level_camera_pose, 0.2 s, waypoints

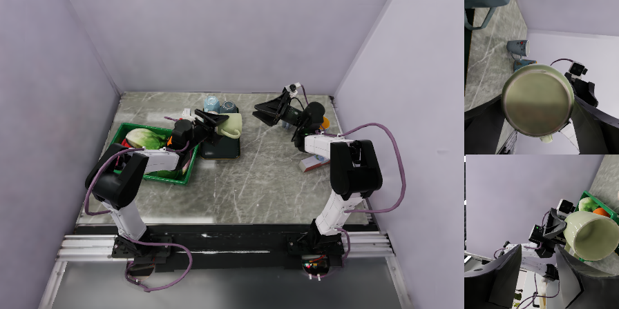R 103 579 537, -89 -15 43, -3 96 28, 50. L -19 675 540, 62 14 77, 8 -99 11, 86. Camera 863, 2 86 51, 100 -2 0
R526645384411485543497596528050 L495669385562514577508401511086

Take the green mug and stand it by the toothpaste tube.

R525650387412487547498597523050 L496661385564502577502400502045
